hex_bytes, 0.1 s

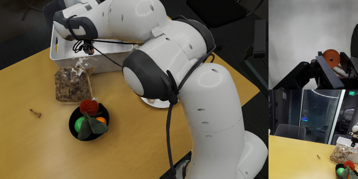R -225 675 613, -4 100 2, 0 2 -100, 34. Camera 763, 0 87 49, 100 0 0

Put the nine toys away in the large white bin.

7FC7FF85B7FD7FF809FFF
